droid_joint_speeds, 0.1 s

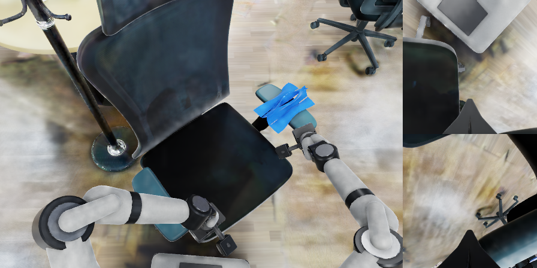R joints -89 52 -96 -77 -10 2 -34, 549 -333 207, 53 -13 -84, 78 47 41, 0. L joints -115 33 -103 -129 30 24 -58, 207 6 193, -17 10 -98, -68 71 19, 0. Camera 44 7 1123, 48 2 -88, 7 -100 1

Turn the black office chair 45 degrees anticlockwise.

[0.01, 0.00, 0.01, 0.00, -0.01, 0.00, 0.00, 1.00, 0.01, -0.04, 0.01, 0.03, 0.01, 0.00, -0.01, 1.00]
